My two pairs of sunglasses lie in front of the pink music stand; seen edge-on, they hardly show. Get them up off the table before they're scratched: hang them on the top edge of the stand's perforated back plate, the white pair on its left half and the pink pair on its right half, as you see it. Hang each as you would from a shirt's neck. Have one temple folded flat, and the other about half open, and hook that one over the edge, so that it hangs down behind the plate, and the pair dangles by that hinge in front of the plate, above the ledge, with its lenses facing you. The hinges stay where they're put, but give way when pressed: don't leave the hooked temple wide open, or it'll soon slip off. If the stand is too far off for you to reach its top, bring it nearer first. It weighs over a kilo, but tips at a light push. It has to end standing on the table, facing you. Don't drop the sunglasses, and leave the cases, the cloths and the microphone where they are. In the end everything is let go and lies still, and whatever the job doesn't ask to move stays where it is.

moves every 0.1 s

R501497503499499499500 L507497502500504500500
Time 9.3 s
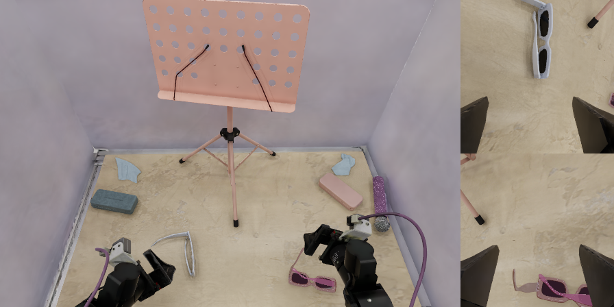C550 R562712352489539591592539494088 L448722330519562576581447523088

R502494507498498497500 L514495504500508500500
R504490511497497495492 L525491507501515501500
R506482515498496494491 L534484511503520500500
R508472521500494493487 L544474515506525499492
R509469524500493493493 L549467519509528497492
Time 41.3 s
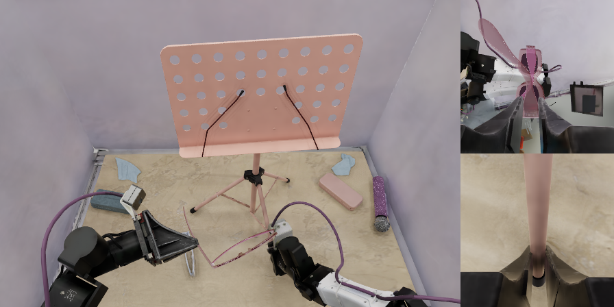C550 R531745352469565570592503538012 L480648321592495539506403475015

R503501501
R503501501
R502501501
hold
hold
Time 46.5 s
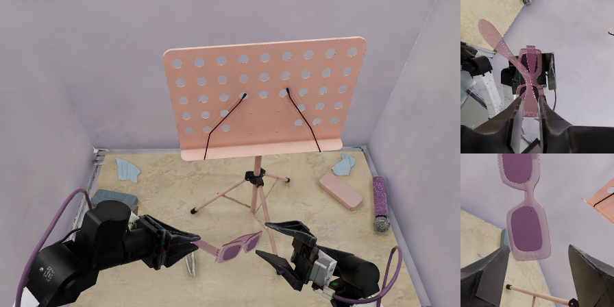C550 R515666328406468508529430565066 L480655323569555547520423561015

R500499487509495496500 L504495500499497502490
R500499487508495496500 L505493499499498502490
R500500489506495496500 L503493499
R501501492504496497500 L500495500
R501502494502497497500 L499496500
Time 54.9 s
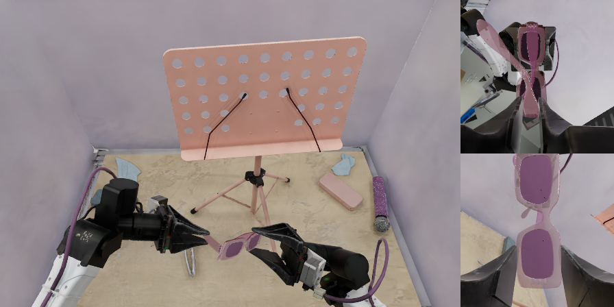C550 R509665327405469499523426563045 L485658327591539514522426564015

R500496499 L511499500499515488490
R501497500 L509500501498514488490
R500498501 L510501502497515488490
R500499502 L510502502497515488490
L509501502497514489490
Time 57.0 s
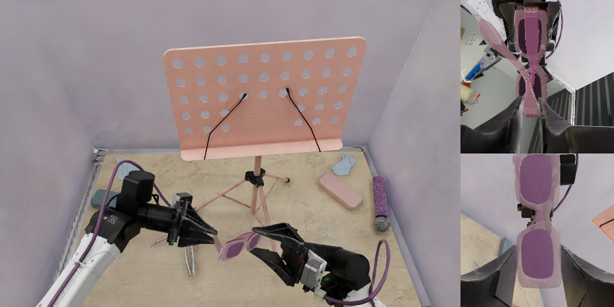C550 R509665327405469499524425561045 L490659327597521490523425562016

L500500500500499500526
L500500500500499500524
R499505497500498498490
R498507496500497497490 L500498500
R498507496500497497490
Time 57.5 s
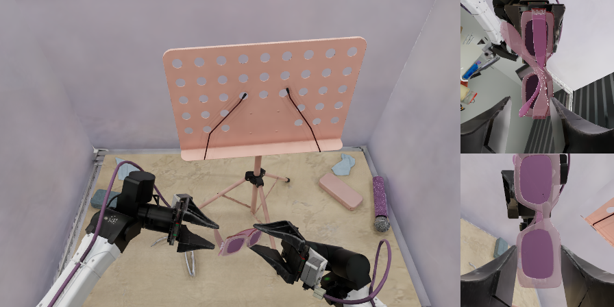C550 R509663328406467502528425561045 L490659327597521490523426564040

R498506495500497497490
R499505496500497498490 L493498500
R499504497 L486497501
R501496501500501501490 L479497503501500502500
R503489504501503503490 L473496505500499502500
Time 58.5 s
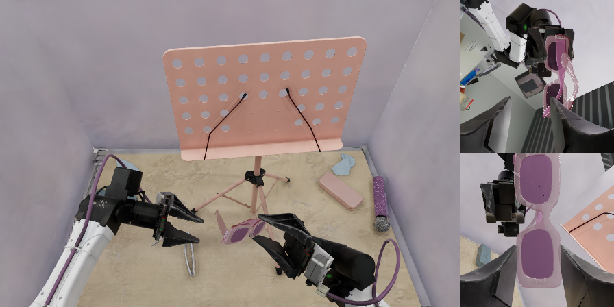C550 R511653330409458506538426555045 L481663332596529494525431568040

R520460517500514514490 L495519515491493511500
R521457518499515515490 L494523520490491514500
R522457520499516516490 L492526522489489515500
R521461519498515515490 L492524521489489515500
R521459519498515516490 L491526521488488515500
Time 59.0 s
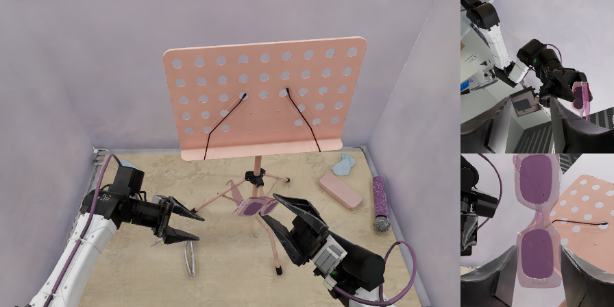C550 R517637334420443517558433546045 L480671338591542499527442577040

R520458519498515517490 L490529521487488516500
R518462518499514516490 L490527519487489515500
R518461520498514517490 L487530520486488516500
R518462521497514517490 L485532519486487517500
R515469520497513515490 L486527516488488515500
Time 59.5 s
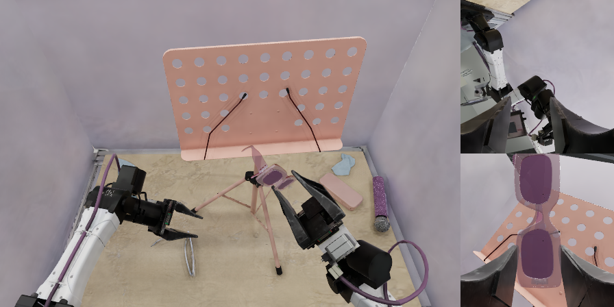C550 R523621338436428526576445535045 L477682344583556504526456586040

R517467520496514516490 L484530516487488517500
R519467520495515517490 L482534516485487518500
R517472517495513514490 L483530514486489516500
R521470516495514516490 L481533515486488517500
R523471518494514518490 L479535516486487519500
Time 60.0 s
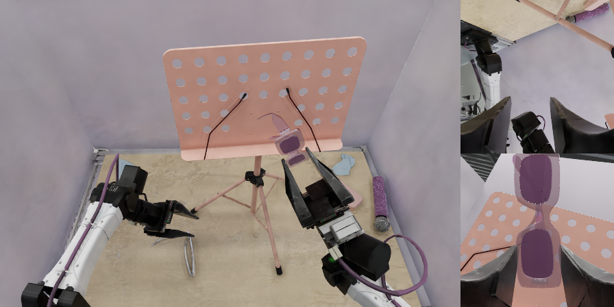C550 R528608343455418536589462526045 L473692349571570505522471593040

R524470520492515520490 L477539519485485521500
R526470520491516521490 L476544521484484523500
R520482516492513515490 L481531516487487518500
R521485513492512514490 L480530517488487519500
R520488513491512513490 L479531518489486520500
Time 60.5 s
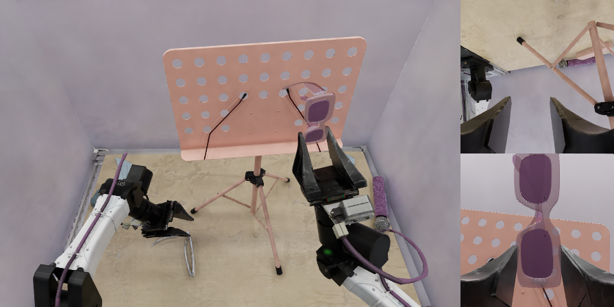C550 R536597347480414546598485514045 L467705356555584504512488599040

R513492511492509510490 L482525514491489516500
R511494510493508508490 L481531514490488518494
R509497510493507507490 L479533515490487520494
R505498509494506504490 L482526513492490517500
R501500506496504502490 L479529515492489519500
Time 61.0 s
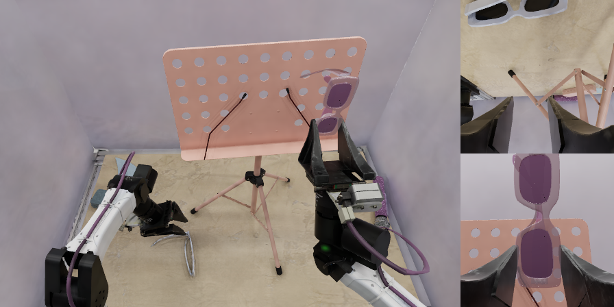C550 R541594350496415553600499506045 L461717361538593500500500600035

R499502505497502499490 L477531515492488521500
R497503504498501498490 L481523513494490518500
R496502503499500497490 L478527513494489520500
R495502503499500497490 L477526512494489520500
R495501502499500497490 L478523512495490518500
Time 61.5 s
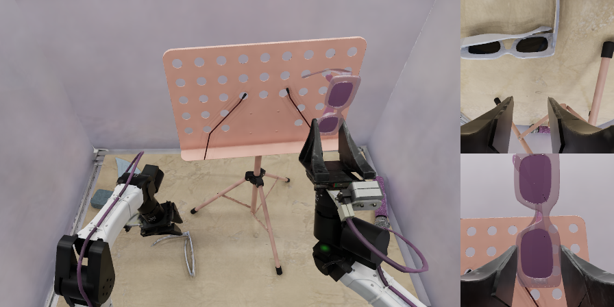C550 R541594351497417555600500505045 L456727365520598497488505599035

R495501502 L478522511496491518494
R497500501 L479519509496492516494
R498499500 L480515508497492516500
R498498499 L482513507497493514500
R499498498 L485510505497495512500
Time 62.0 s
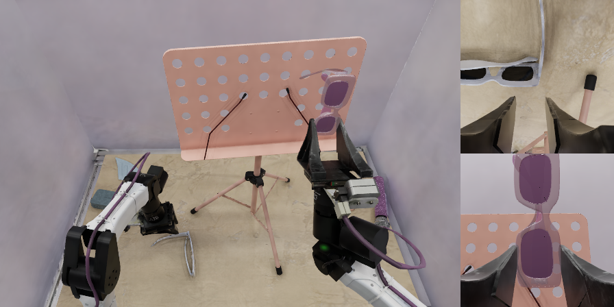C550 R540595351496417556600498504045 L451733369507600496479505598030

R499498498 L486508503497496511500
L487508503498496510500
L487508502497496510500
L487508502497496510500
L486509501497497510500
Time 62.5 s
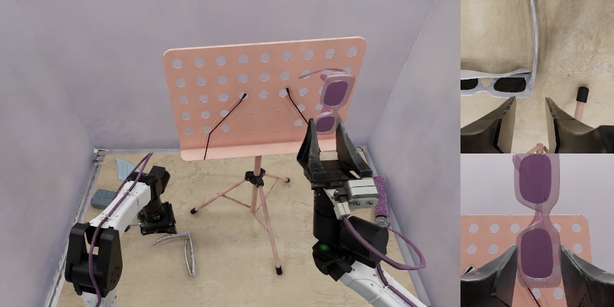C550 R540595351495417556600498505045 L449736370501600496475504597030

L488507501497498509500
L490503500498498507500
L492502499497499506500
L493501499497499505500
L493501498497500505500
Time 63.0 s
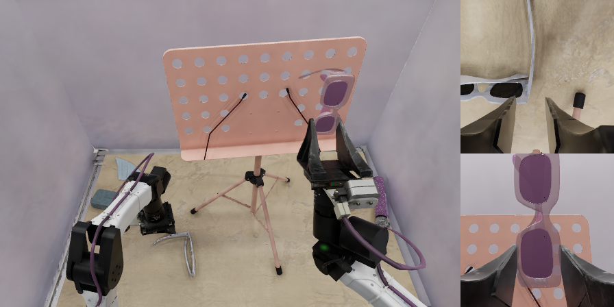C550 R540595351495417556600498505045 L448737371498600496473503596030

L493501498497500505500
L493501496497500504500
L495501495497500503500
L496500495497500502500
L498500496
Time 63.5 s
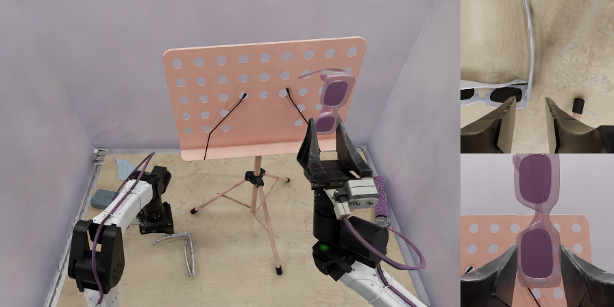C550 R540595351495417556600497505045 L447737371494600494473504596030

L499500498
hold
hold
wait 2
R504487501501500501490
R507473502502500501490
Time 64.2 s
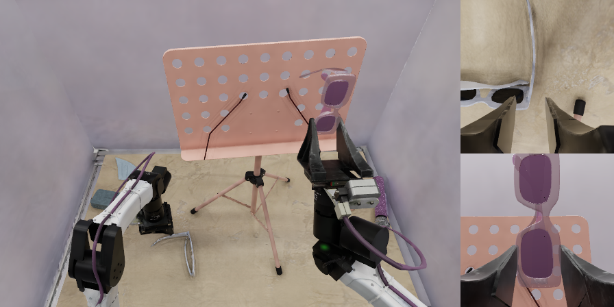C550 R540593351496416555600498505045 L446737370494600493473505596030

R509461503503500501490
R507460507502500500490
R500470523
R492478537496498497490
R487489551493498496490
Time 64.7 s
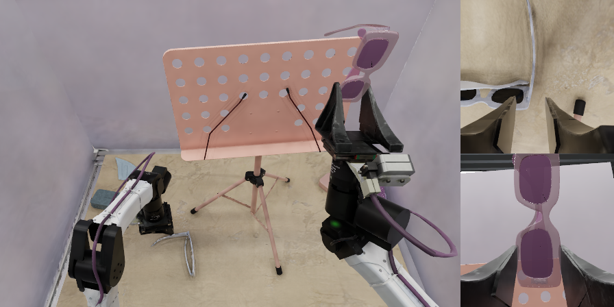C550 R546574352502412547600504502045 L446737370494600493473505596030

R484497560491497495490
R486504547492497496490
R490514545490496497490
R493521542489496498490
R498515531492497499490
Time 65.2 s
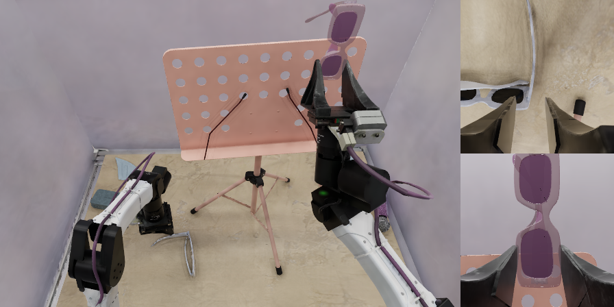C550 R542576368498416554600500503045 L446737370494600493473505596030

R498523527491498499490
R497532524490497499490
R499528518491498499490
R500533519490499500490
R502529514491499500490
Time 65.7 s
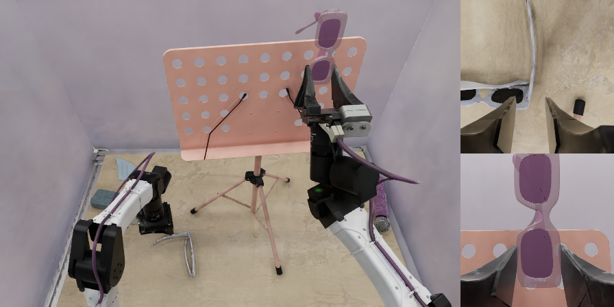C550 R540584375495421561600497504045 L446737370494600493473505596030

R504530513492499501490
R506523510493500502490
R508520508493500502490
R509517507492500502490
R509519508491501502490
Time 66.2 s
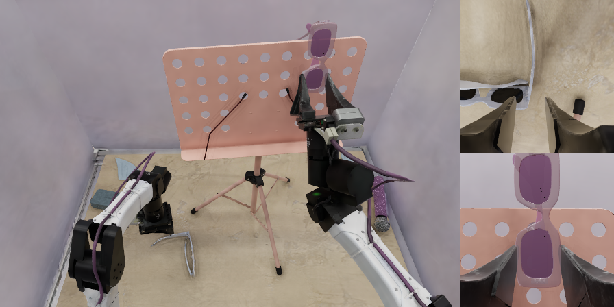C550 R539589377494425566600496506045 L446737370494600493473505596030

R508520509490501502490
R507518509491501502490
R507520509491501502490
R507520509492501502490
R507521508492501502490
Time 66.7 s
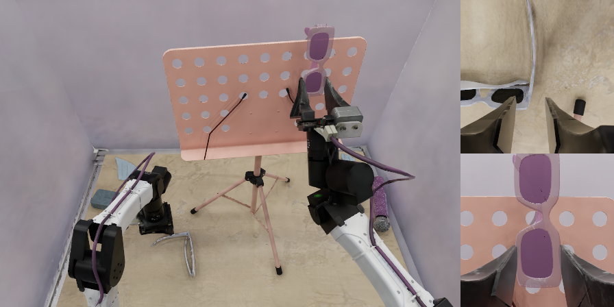C550 R539593379494429570600496506045 L446737370494600493473505596030

R507518506493501502490
R508514505494501502490
R508511504495501502490
R508510503496501503490
R508509503496501503490
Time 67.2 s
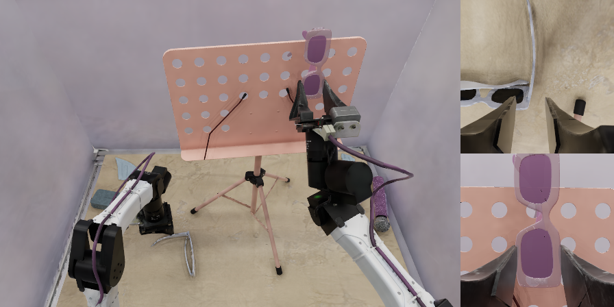C550 R539595379493431572600496506045 L446737370494600493473505596030

R508509502497501503490
R507507502497501502490
R505505502
R503503502
R500502501
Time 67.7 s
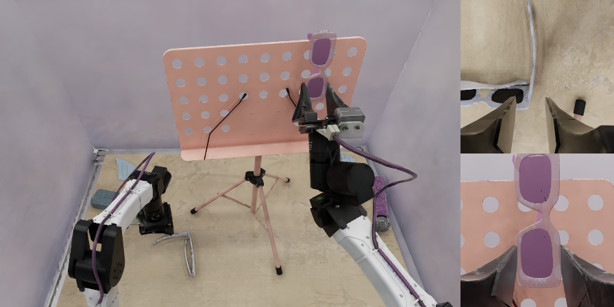C550 R541597380496433574600499505045 L446737370494600493473505596030

hold
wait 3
R500502500498499500490
R500505501495499499490
R500506501495499499490
R500507501493499500490
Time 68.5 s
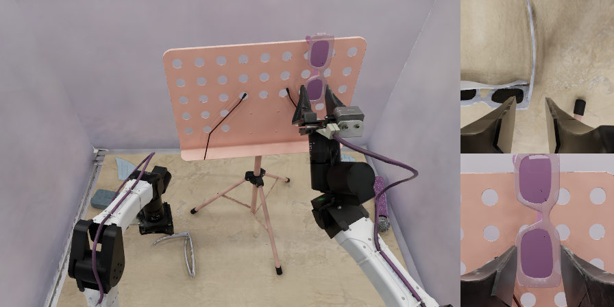C550 R541598380495436577600498505045 L446737370494600493473505596030

R500509502493499500490
R500508502493499500490
R500504501495499500490
hold
hold
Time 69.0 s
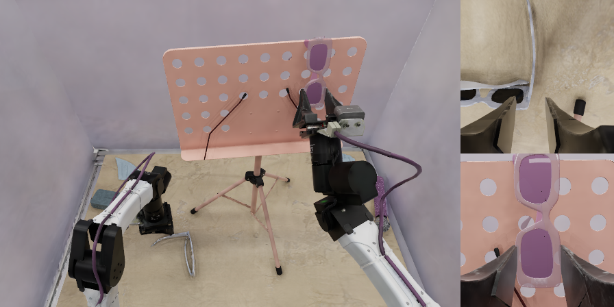C550 R541600380494440580600498506045 L446737370494600493473505596030

hold
hold
hold
R500498500500500500523
R500498500501500500523
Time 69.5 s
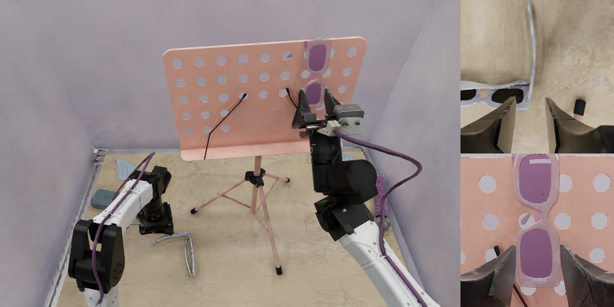C550 R541601380493442581600498507056 L446737370494600493473505596030

R500497500501500501520
R501496499
R501496499
R500498500
hold
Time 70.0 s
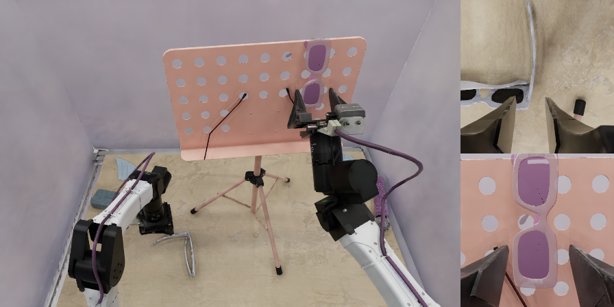C550 R541601380494442581600498507067 L446737370494600493473505596030

R500500494
R500502488
R500504478
R500506470
R500506473
R501506476
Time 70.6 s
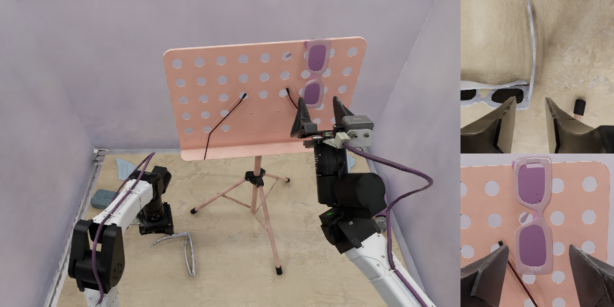C550 R543600373495441580600501507067 L446737370494600493473505596030

R500509482
R497514487499501496500
R495514489499501496500
R497511491499501496500
R497510491499501497500
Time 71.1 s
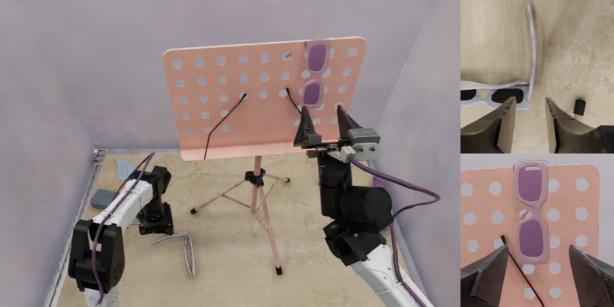C550 R543601368495440580600501507067 L446737370494600493473505596030

R497510492499501497500
R497511491499501497500
R496512491499501497500
R496511493499501496500
R497509496499501496500
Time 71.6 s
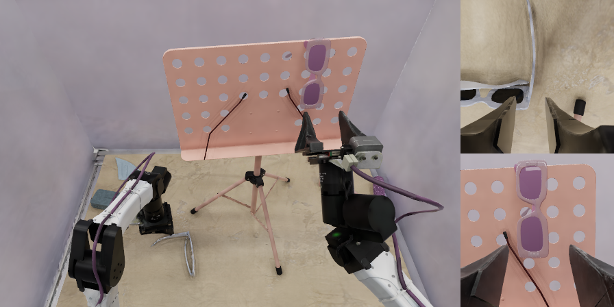C550 R543602364495440580600501507067 L446737370494600493473505596030

R497509499499501496500
R496509500499501497500
R495510501499501497500
R495510501499501496500
R495508501499500497500
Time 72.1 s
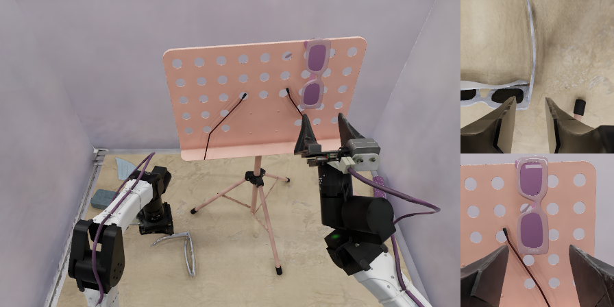C550 R543604364495441581600500506067 L446737370494600493473505596030

R498504500
hold
R500499498
R499499499
hold
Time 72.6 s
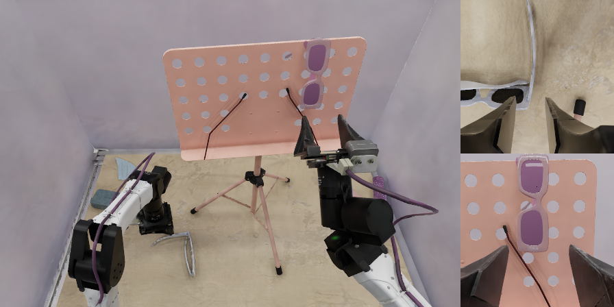C550 R543604364495441581600499506067 L446737370494600493473505596030

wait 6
L500511501500503500500
L500519501500506500500
L499526502499509500500
L500524503500509501500
L500523504500506501500
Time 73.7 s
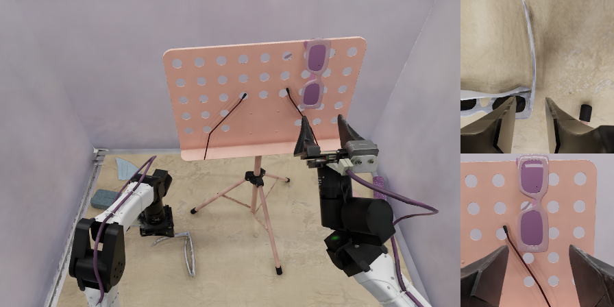C550 R543604364495441581600499506067 L447742370494600494478505598030

L499523502499504501500
L497522502
L498518502
L498517501
L498517501
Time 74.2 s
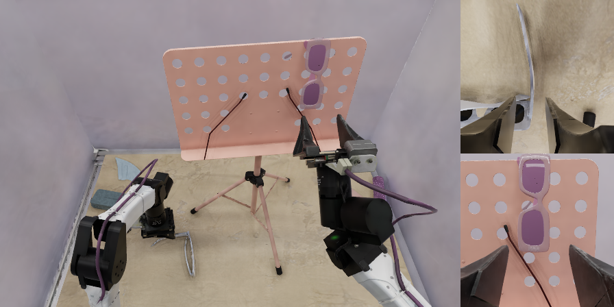C550 R543604364494441581600498506067 L447746370494600494480505598030

L497518500
L497519500
L497517500
L497514500
L497512501
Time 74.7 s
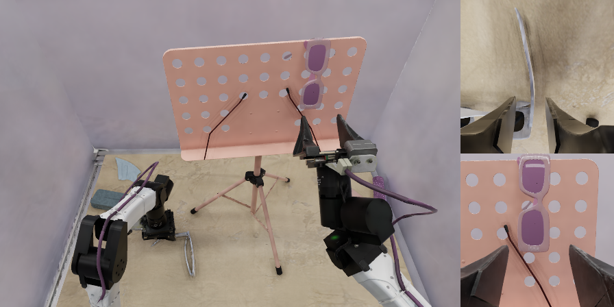C550 R543604364494441581600498506067 L447748370494600494481505598030

L497511500
L497510500
L497509499
L497506500
L497502500
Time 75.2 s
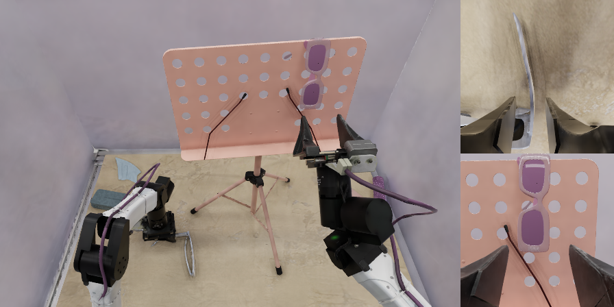C550 R543604364494441581600498506067 L447751370494600492482506598030

L498500501
hold
hold
hold
hold
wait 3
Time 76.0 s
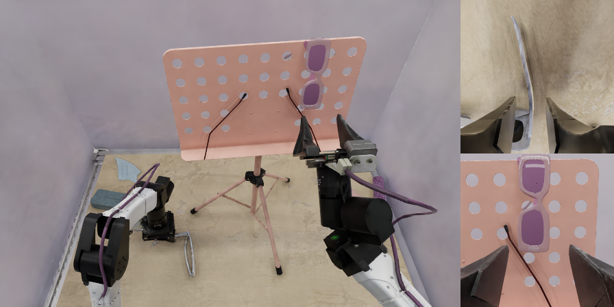C550 R543604364494441581600498506067 L446751370493599493482506598030

L500499500500500500485
L500499500500500500485
L500499500500500500489
hold
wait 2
L500499500500500500494
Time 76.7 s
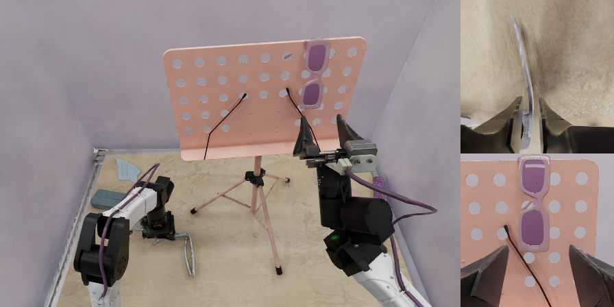C550 R543604364494441581600498506067 L446751370493599493482506598015

L500499500500500500494
hold
hold
hold
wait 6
L500499501501500500491
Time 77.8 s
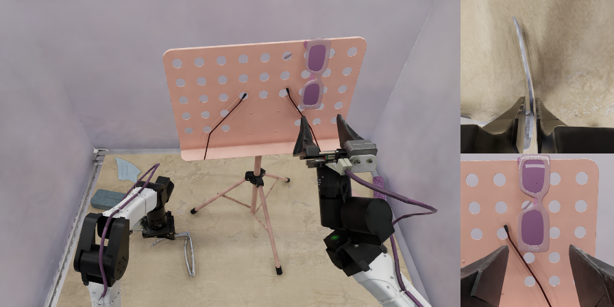C550 R543604364494441581600498506067 L446751370493599492482506598007

L500499501501500500491
hold
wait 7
L502492500
L503484500
L504471499
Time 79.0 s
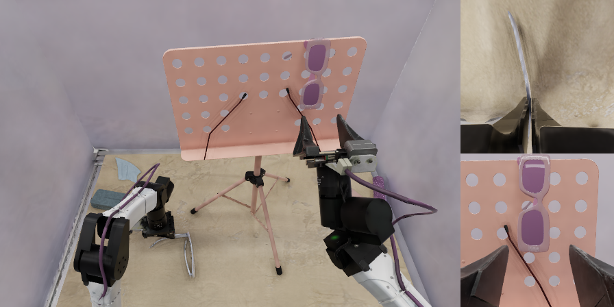C550 R543604364494441581600498506067 L446751370493599492482506598002

L506458499
L507448499
L507446496
L507454491
L506462487497500500499
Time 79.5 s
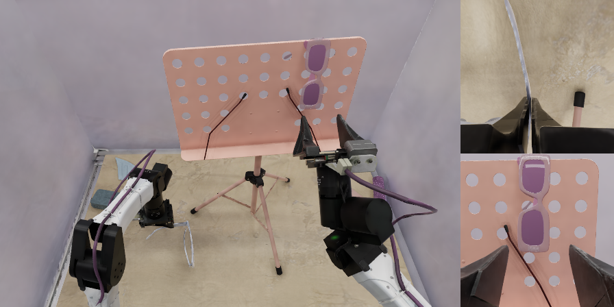C550 R543604364494441581600498506067 L447735372493600496482503598002

L505476487496499500499
L504485489497499500499
L504490492
L505492495
L505492497
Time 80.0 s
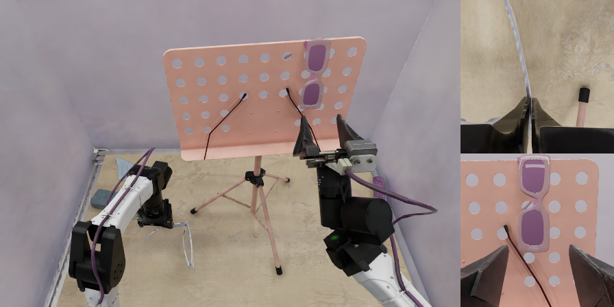C550 R543604364494441581600498506067 L447732370492599493481506598002

L505492497
L504492498
L503493499
L502496500
hold
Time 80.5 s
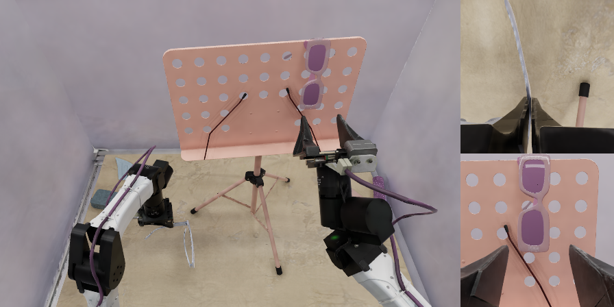C550 R543604364494441581600498506067 L448729369493600494481505598002

L501502500
L501502500
L501502500
hold
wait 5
R490506499499498502500 L503497504501502497499
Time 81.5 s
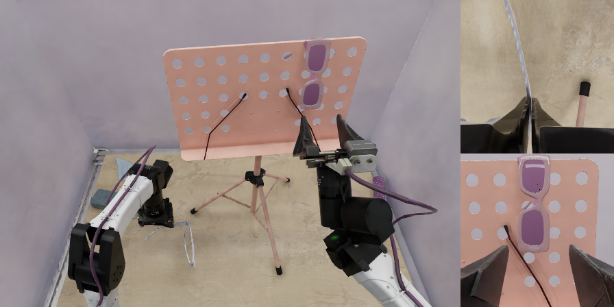C550 R542604364494441581600498506067 L448729369493600493481505598002

R480513498497496504500 L506492507503504494499
R469522497496494507500 L509486511506506491499
R466528497494495509500 L511481514508509489499
R469529498494496510500 L511479516509509488499
R472528494494497510500 L510474518511509488499
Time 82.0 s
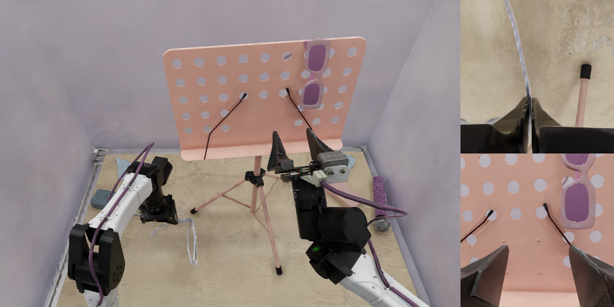C550 R528613362487446583598504518067 L452726371502600497488503599002

R476526491494497511500 L509471519513510488499
R476526488494497512500 L509469518514510487499
R484520492495499510500 L507474515512509489499
R484523494494498510500 L506473515512509490499
R483527494493498510500 L506472516513509490499
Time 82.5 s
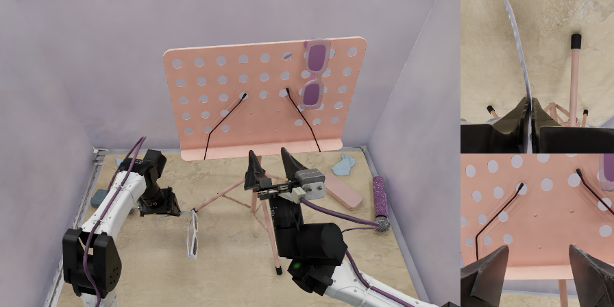C550 R517622357486450586596514524067 L455719375514599505497495600002

R477532492492496511500 L508469517515510489499
R481527493493496509500 L506473515513508490499
R481529496492496509500 L506470515514509490499
R483531497492496511500 L506469516515509490499
R479535496491495512500 L506466517516510490499
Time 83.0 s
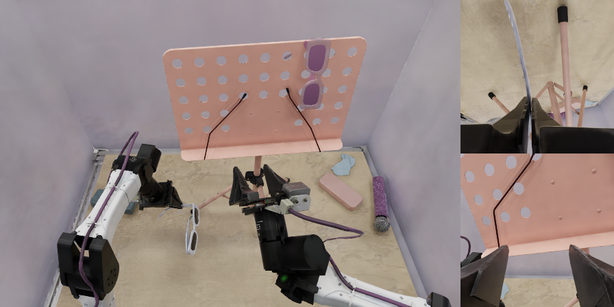C550 R508632354483457589592525529067 L457712378524596513505485599002

R481532498492496510500 L505469515515509491499
R482533498492496510500 L505467514516509492499
R484534497492496511500 L505467514517510491499
R480538494491494513500 L505464514518511491499
R483533495492495510500 L503467514516509492499
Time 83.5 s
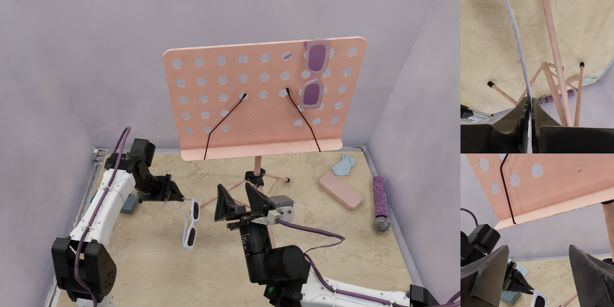C550 R499646352480464591587536533067 L459705380533592521513474596002

R484534495492496511500 L503466514517509492499
R486534493492496512500 L503467512517509492499
R483539491491495513500 L504465512518509492499
R486533493492496510500 L503468511516508493499
R486533495492497511500 L503469511516507494499
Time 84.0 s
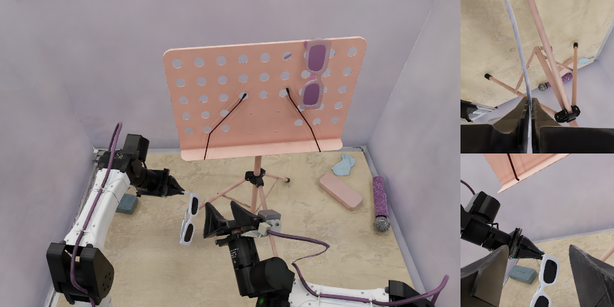C550 R492659349476472593580548535067 L460698381541587527519463591002

R486533495492497512500 L502471511515507494499
R482540494491496512500 L501472511515507495499
R486533495492497509500 L501474511514506495499
R485532497492498510500 L500478510512504496499
R484530499493498511500 L500482509510503497499
